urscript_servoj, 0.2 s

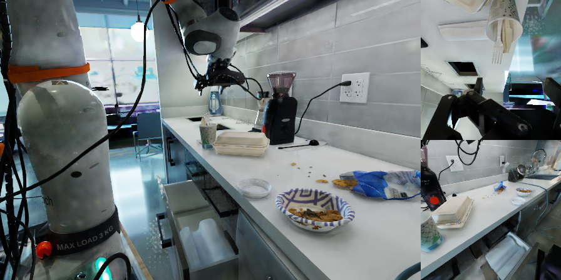R joints -2 -5 25 -126 61 141 -92, 539 332 262, 26 69 -68, -94 33 -3, 82. Camera -13 -449 290, 55 80 -24, 82 -58 -4
servoj([-0.0271, -0.0927, 0.4403, -2.2011, 1.0687, 2.4623, -1.5982])
rq_move(3)

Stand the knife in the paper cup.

servoj([-0.0316, -0.1263, 0.4322, -2.2283, 1.0276, 2.4262, -1.5503])
rq_move(1)
